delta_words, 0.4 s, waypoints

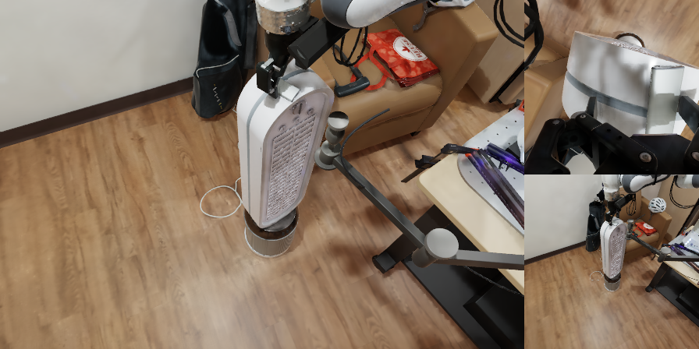R 56 596 521, 10 99 4, -62 10 -78, 88. Camera 946, 1 89 45, 100 -1 0

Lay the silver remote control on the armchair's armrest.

R left 1 down 1 away 4 tipaway 1 tipleft 1 open 1
